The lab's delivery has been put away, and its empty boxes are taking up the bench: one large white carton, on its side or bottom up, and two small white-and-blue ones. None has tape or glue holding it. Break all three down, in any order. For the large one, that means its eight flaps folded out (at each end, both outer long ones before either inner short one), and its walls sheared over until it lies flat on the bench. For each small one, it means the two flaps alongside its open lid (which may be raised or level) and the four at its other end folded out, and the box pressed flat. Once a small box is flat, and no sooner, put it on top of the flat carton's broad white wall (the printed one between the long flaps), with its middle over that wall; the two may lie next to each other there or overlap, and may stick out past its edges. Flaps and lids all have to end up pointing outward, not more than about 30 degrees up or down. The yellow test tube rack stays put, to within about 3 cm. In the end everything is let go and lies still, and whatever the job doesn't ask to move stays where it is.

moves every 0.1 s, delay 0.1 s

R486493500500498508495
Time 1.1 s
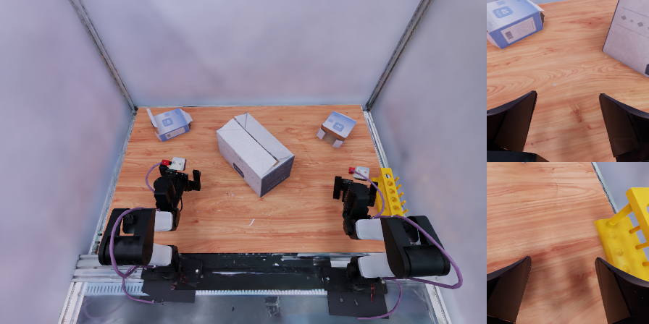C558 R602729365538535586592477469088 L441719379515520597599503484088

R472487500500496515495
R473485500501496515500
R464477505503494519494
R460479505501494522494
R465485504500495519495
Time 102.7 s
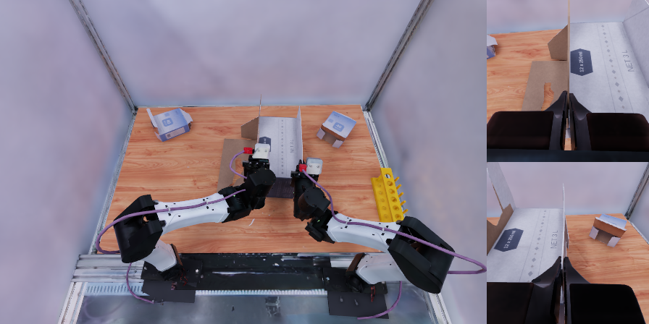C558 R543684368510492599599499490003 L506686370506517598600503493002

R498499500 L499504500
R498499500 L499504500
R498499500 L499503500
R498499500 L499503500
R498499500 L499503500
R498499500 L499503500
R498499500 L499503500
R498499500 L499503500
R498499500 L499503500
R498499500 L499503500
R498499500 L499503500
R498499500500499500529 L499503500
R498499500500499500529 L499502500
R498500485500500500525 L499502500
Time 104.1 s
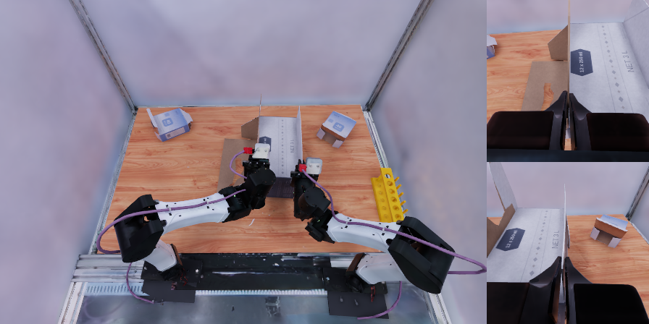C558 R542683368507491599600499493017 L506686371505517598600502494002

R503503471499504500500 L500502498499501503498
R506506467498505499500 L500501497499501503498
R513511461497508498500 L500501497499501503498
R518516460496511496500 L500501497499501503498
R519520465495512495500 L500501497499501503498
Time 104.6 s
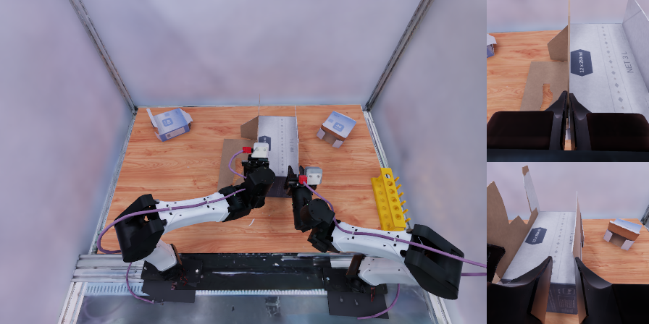C558 R536678357499488599600504502030 L506686371505517598600501495002

R527520478493505494507 L500500498499501503498
R536519491491498494507 L499500498
R539519498489491493513 L484500499499503502498
R533525501487485492508 L470500500500504502498
R514541510484480486512 L457500501500506501498
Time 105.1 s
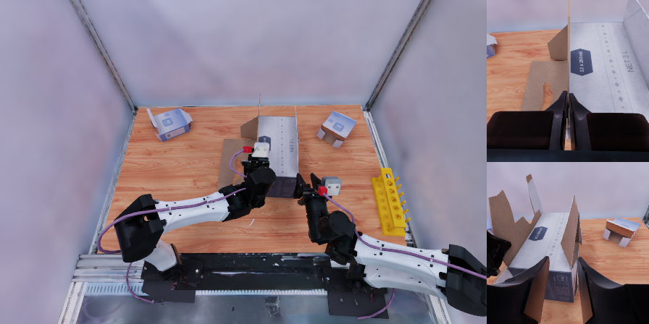C558 R544672349493486599599511508041 L505686371506518598600501494002

R499555518482475481507 L449500502500507502498
R491558523482473481511 L451499503501507502498
R487553523483471484506 L454498503502508501498
R485541521485470490510 L455496503502509500499
R484530521487469494507 L456496503503509500498
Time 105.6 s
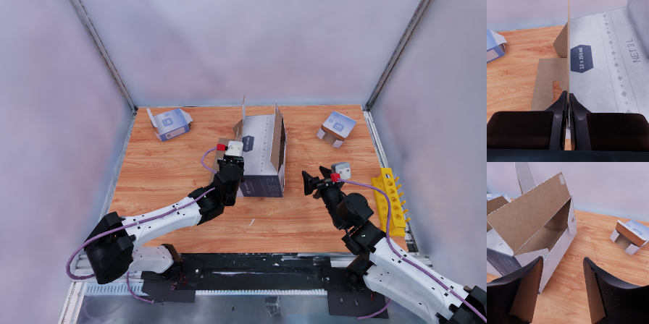C558 R549680357467498594595500533056 L487687372512521597599502487002

R480525523490470495511 L457496502503509500498
R477525525492470496507 L459496502503510500498
R475524526495471496510 L461496501503511500498
R478520529497472496507 L461496502503512501498
R481516531500474497511 L477496500504510501498
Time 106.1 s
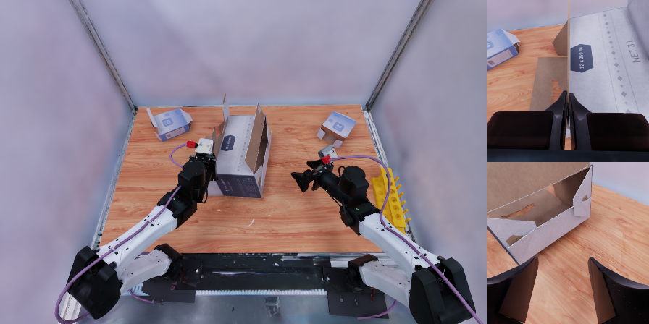C558 R542692366436516575576503565070 L467687373518522596598500482002

R483515532501474497507 L493496498504509501499
R479521530501477495509 L506496497505508501498
R479526526500480494505 L508496498505506500498
R480527521500484494500 L505496499504504500498
R488523514500490495500 L504496499504503500498
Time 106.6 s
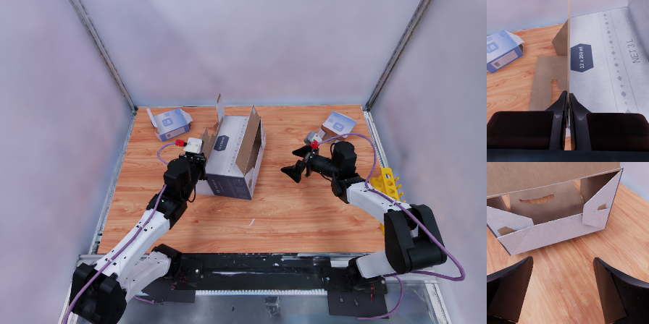C558 R532697377415518550551502586083 L462687374522523595597501477002

R490525511498493495505 L503496499504502499498
R492526510497495495505 L502497500504501499498
R493527513496496494500 L501497501
R494529512495497494500 L501497501
R497528510495499494500 L501497501
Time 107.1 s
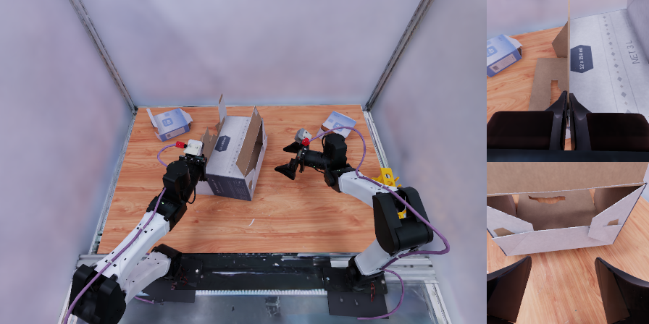C558 R526700380409519538539499592087 L462687373524520595597502475002

R498527509495500495500 L500497501
R499527508495500495500 L500497501
R499527509495500495500 L500497501
R499527509494500495500 L500497501
R500525508494501495500 L500497501
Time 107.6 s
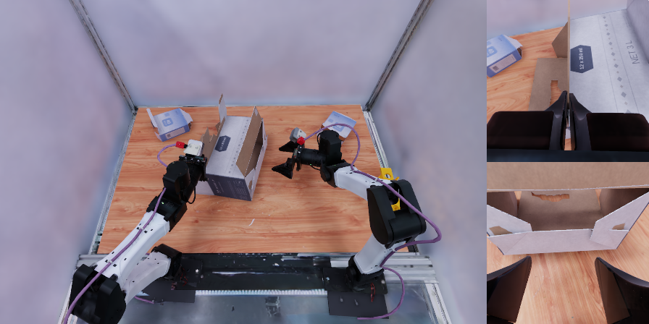C558 R523702382408521533533498594087 L462687373524520595597502475002

R502523506495502495500 L500498501
R504522505495504495500 L500497501
R505522505495504496500 L500498501
R505521505495504496500 L500498501
R506521506495504496500 L499498501
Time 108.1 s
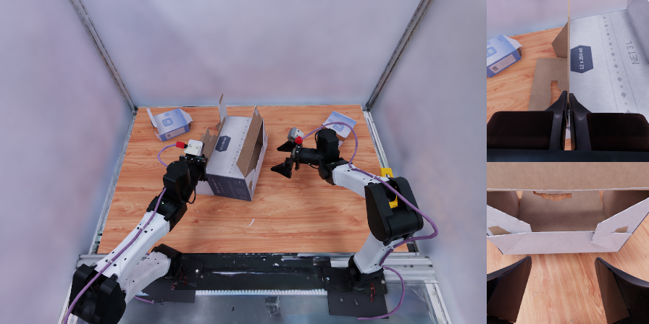C558 R522703382407522530531499595087 L463687373525520595597502475002

R505519505495504496500 L499498501
R505514505497504497500 L499498501
R504506505499504498500 L499498500
R503501504 L499498500
R502499503 L499498500
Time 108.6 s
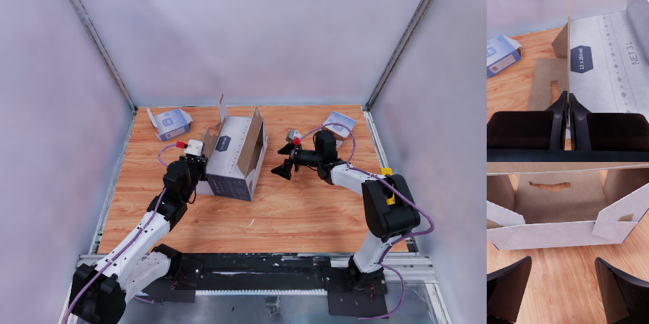C558 R523709383409526532533502594087 L463687373525519595597502474002

R501499501 L499498500
L499498500
L500498500
hold
R501499500481505508483 L505498499
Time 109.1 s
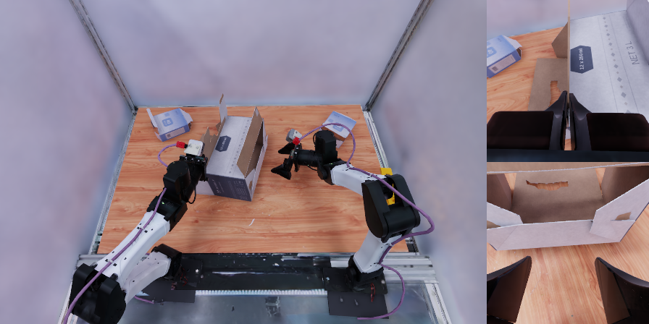C558 R524709383409527533535502594087 L463687373525519595597502474002

R501499500462511515483 L512499497
R500498500445516521470 L516499496
R500498499436518524481 L517500496
R499498497450513519487 L508501499
R498497495448512521481 L501501501499496500498
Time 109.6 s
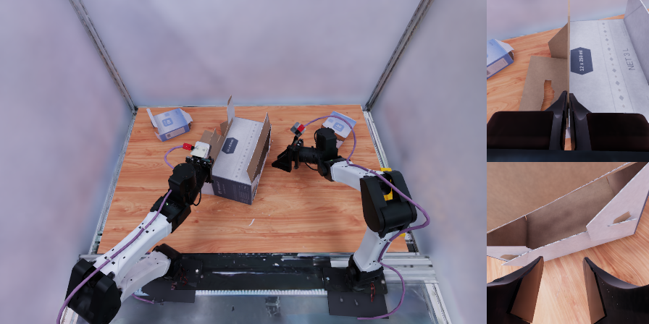C558 R524709385410527535544545577054 L469686371528518594596502471002

R497497494444513522482 L497501502498496500499
R496497494435516526469 L497501502498497500498
R497496496431518527481 L498502502
R495494496448515514481 L498501502
R492493495466511500493 L498501502
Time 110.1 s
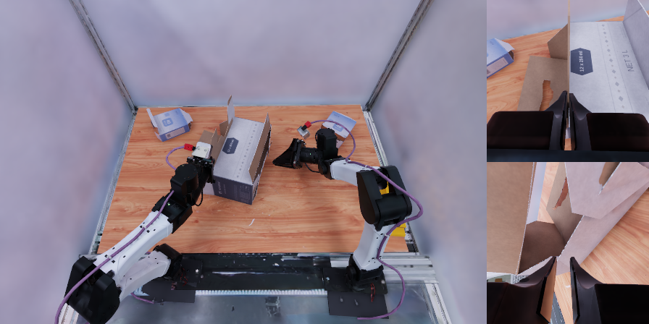C558 R524711384411529534537591520018 L469686371527518595596502473002

R490493495480506488492 L498501501
R489494493487504482495
R490495489492502482500
R494495487494502481493
R496496488495502481494
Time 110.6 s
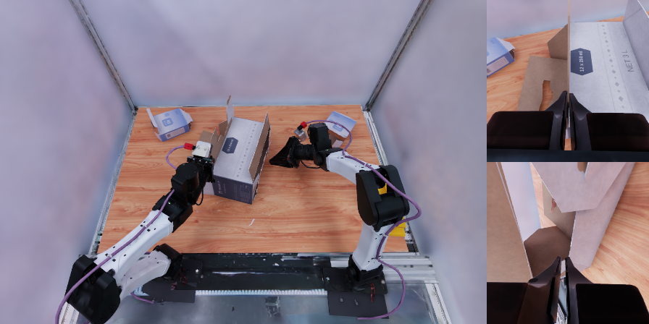C558 R520711384418547532548588494005 L469686372526518595596501474002

R497494490496501481500
R498492491498500486500
R501493491500500491500
R503495492500500495500
R503494493
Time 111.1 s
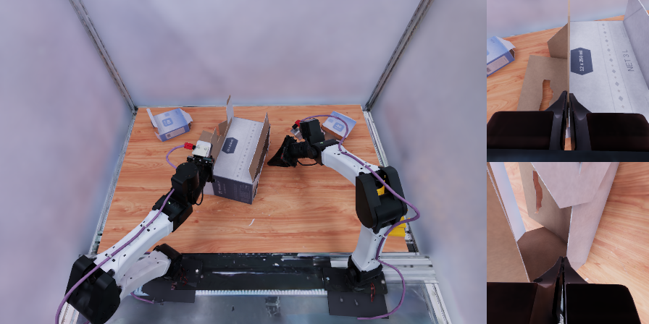C558 R519712383428562531562578489000 L469686372525519595596501474002

R501491494
R500490494
R499490495
R499491496
R498496497
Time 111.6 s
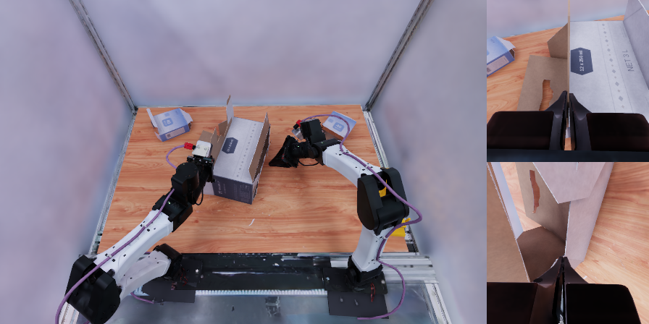C558 R520710382429563531563577490000 L469686372525519595596501474002

R499502498
R500505499
R500505499
R500505499
R500505499
R500505499
R500505499
R500504499
R500504500
R500503500
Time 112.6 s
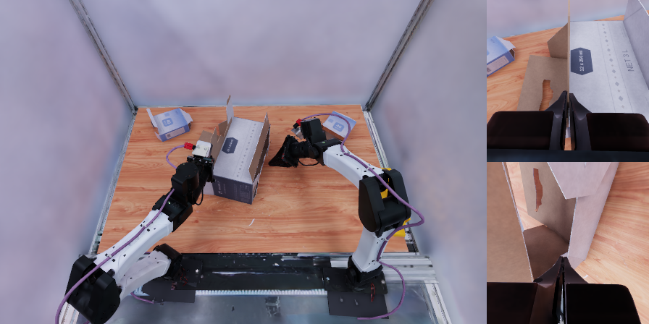C558 R519709381429562532563577491000 L469686372525519595597501474002

R500503500
R500503500
R500502500
R500502501
hold
R487509501
R473517501
R473517501
R468518505
R468515512501503501500
R475509517502504501500
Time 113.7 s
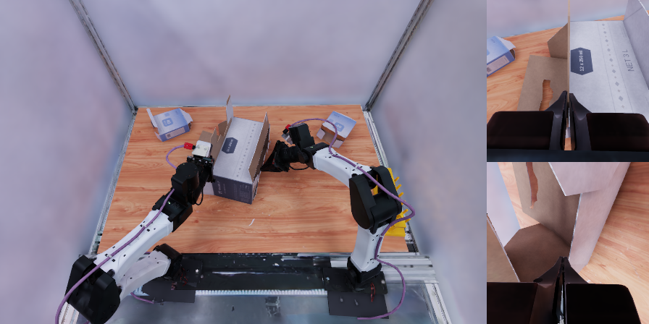C558 R511716378428564527564576491000 L469686372525519595597502474002

R482510516503504501500
R492508516505504502500
R498501517506504502500
R499500513504503502500
R511504506501503499500
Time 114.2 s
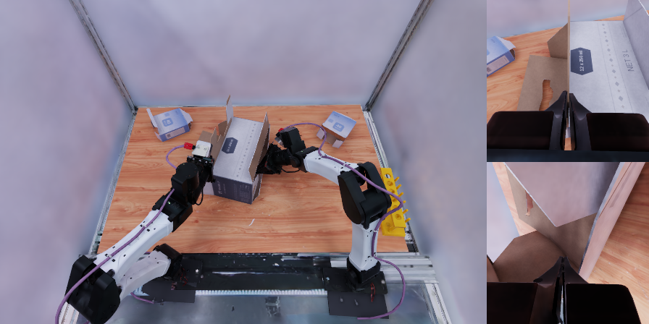C558 R505721380428564529564576491000 L469686372525519595597501474002

R523508502499503496500
R533513498499503495500
R539514496499502494500
R541512495500502495500
R538507495502500497500
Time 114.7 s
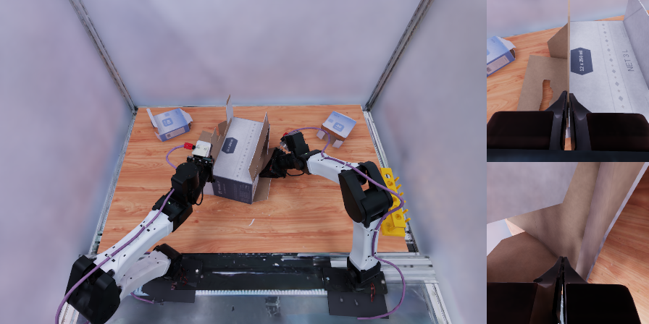C558 R513729379432568527567573486000 L469686372525519595597502474002

R532506496506500503500
R526506497509499509500
R516504501511499513500
R508500506513498515500
R506499507510500509500
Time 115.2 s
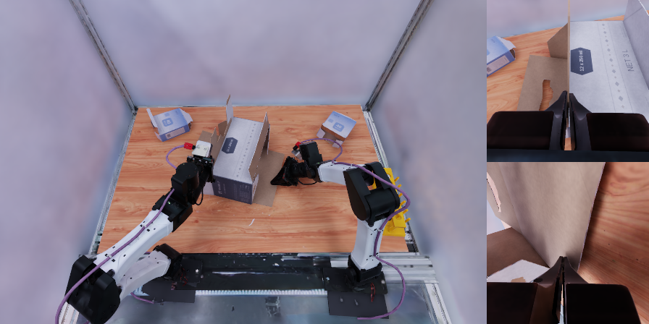C558 R523736375428563528563577487000 L469686372525519595597502474002

R505500507507501505500
R505491507505498507515
R507483506505494511515
R508475505506490515528
R509472504506488517516
